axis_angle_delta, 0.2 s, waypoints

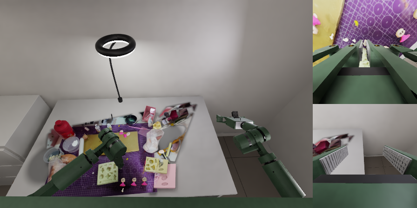R 671 -429 174, 75 -2 -66, -2 -100 2, 85. L 422 198 36, 0 0 -100, -80 -59 0, 8. Base. Camera 114 -2 905, 67 -1 -74, 0 -100 1

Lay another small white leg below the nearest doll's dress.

right position: 0.0 0.0 0.0
left position: -2.0 -1.4 0.0; rotation: 0.01 -0.02 1.00 12.4; gripper: 0.3
